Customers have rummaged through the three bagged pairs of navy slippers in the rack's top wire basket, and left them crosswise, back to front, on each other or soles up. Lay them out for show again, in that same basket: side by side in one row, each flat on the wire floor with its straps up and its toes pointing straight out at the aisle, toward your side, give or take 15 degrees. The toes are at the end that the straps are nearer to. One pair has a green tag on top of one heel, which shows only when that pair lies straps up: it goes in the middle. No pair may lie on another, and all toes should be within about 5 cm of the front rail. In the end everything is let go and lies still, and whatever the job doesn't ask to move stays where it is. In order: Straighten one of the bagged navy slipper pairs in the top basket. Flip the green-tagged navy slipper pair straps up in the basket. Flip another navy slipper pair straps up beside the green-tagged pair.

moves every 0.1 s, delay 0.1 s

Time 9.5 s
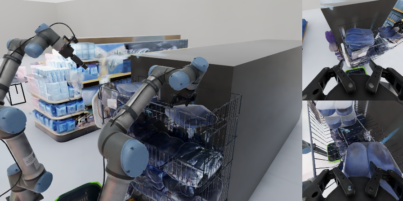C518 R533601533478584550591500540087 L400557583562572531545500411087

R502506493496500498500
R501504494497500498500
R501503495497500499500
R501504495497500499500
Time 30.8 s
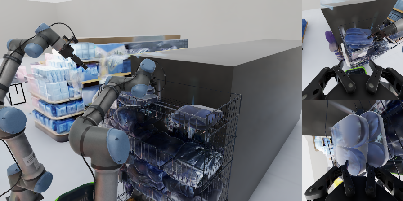C518 R468594581470566569526575440056 L400557583562572531545500411087

R499502503
R499501502
R500501501500500500460
R500501501500500500460
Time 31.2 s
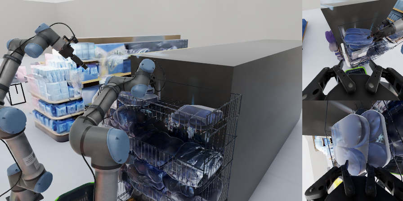C518 R468594582470566569526575440055 L400557583562572531545500411087

R501501501500500500460
R500502500500500500460
R500502500500500500460
R500502500500500500460
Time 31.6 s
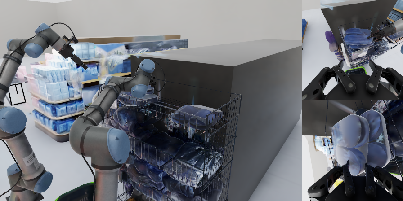C518 R468594582470565569527576440047 L400557583562572531545500411087

hold
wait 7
R501490499504500502490
R501479499508500504490
R502470498512500506490
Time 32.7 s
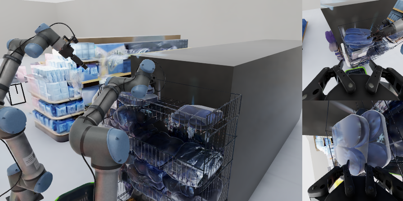C518 R468594582469565570526576441047 L400557583562572531545500411087

R501469497513499506460
R501470497513499506461
R502469496513500506465
R502468496512500506469
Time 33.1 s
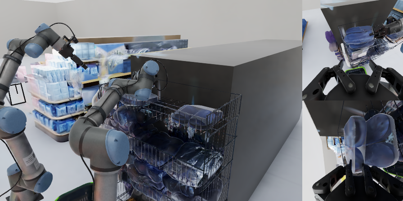C518 R469582582464549579520587455029 L400557583562572531545500411087

R502468496512500505473
R501480498508500503476
R501491499504500501479
R500500500500500500480
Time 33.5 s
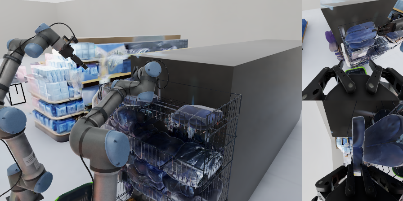C518 R469573581462537585515593466020 L400557583562572531545500411087

R500498499500500500480
R500499499500500500480
R500498499
hold
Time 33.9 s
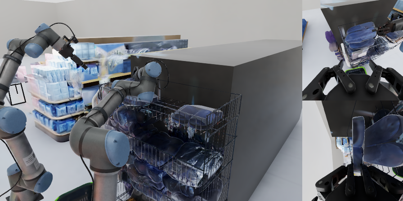C518 R469573581461537585514593466020 L400557583562572531545500411087

hold
hold
hold
R499495496501501500490 L499497501507498497500
R498490493501502500490 L498495502514497494500
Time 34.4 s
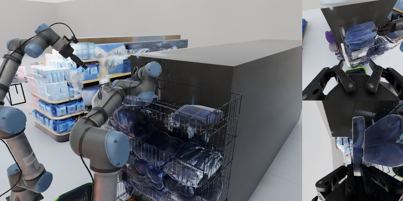C518 R469573581461537585515593466020 L400557583562572531545500411087

R498490493 L497495501514497494500
R497490493500501501490 L497495501514497495500
R496488493500501501490 L498494501515496495500
R496489493 L498495501513497495500
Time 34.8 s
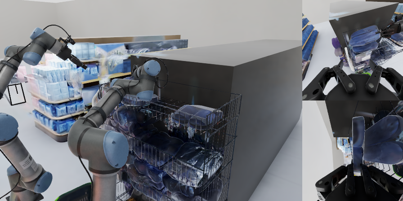C518 R469570578463536586513593467020 L399555584565560546549513414087

R496489494501502500490 L498495501513497495500
R495489493 L497494502515496494500
R495490494 L498496501514496495500
R494491495500500501490 L498495501514497494500
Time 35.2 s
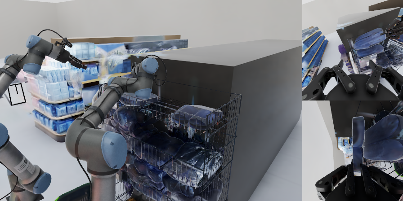C518 R468566576465535587512594467020 L398553584566546559555525420087

R493489495 L498494501515497494500
R493490495501501501490 L498495500513497495500
R493490495 L497494500513497495500
R491490496501500502490 L496494501515497494500
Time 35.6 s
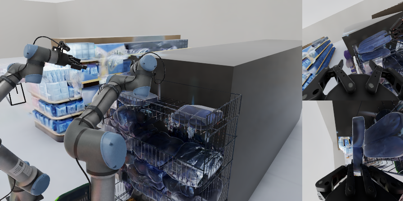C518 R466563574464535587511594467020 L398551584566532568559534427087

R492491496 L497496501513497495500
R491491497 L497495501513497495500
R490491497 L497494501515497494500
R490491498 L497496501514497495500
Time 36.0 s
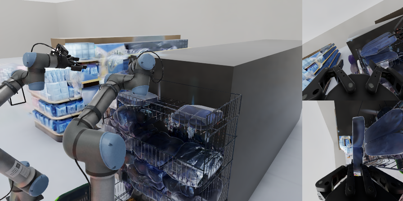C518 R463559573464533587510594468020 L396549585565514575565542436087

R490491497500499501490 L497496500513497495500
R489490497 L496495500514497495500
R489490497500499502490 L497497501513497495500
R489491497 L497496500514497495500
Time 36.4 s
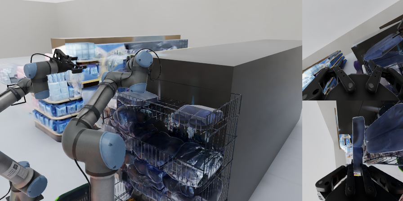C518 R459556572463533587509594468020 L395547585562495578570548447087

R489491498501499502490 L498497500514497494500
R489491498 L497498501514497495500
R489490498501499502490 L497498501513497495500
R488490497 L497498501514497495500
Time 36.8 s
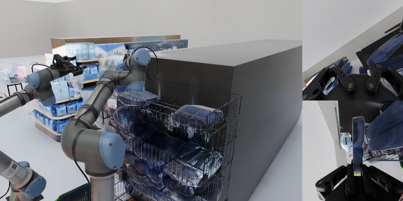C518 R456554571462532587507595469020 L394545585559479578575551457087

R489490497500499501490 L498500500513498495500
R489490497500498501490 L498500500514498495500
R489490497 L497499500515497494500
R489492499 L498500501514497495500
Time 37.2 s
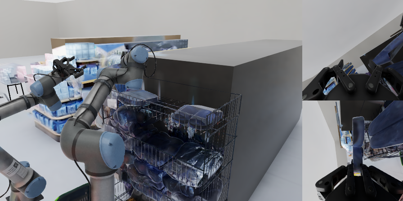C518 R452550570460531586506595469020 L393544584554460574580553470087

R489492499500499501490 L497500500513497495500
R488490497 L497500500514497495500
R489491497500499502490 L497500500514497495500
R489491497 L496499500514497495500
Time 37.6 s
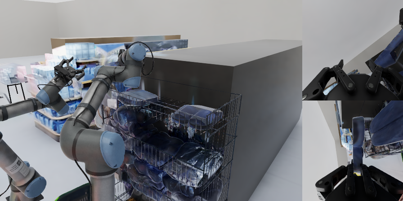C518 R449547570458531586506595469020 L392544584549445568584552481087

R489490497501499502490 L496498500515498495500
R489491498 L496499501513498496500
R489490497 L496499501514498496500
R488489497500499501490 L495498499515497495500
